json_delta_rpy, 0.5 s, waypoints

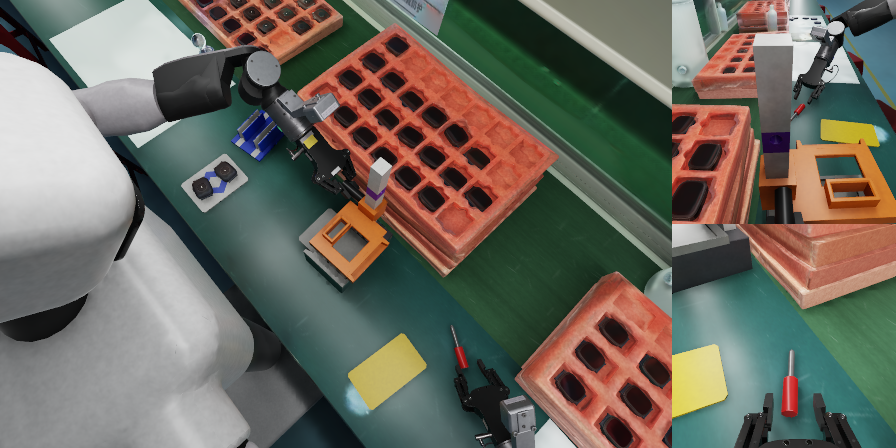R 334 -381 42, 41 75 -51, 88 -47 1, 38. L 375 29 169, 8 -86 -51, -100 -9 1, 18. Camera 142 -195 851, 23 26 -94, 75 -66 0

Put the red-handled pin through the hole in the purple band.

{"right": {"position": {"x": 5.0, "y": 11.6, "z": -27.2}, "rotation": {"roll": 0.2, "pitch": 0.4, "yaw": -3.0}, "grip": 0.00}, "left": {"position": {"x": 0.9, "y": -1.0, "z": 69.4}, "rotation": {"roll": -0.3, "pitch": -0.5, "yaw": -0.2}, "grip": 0.00}}
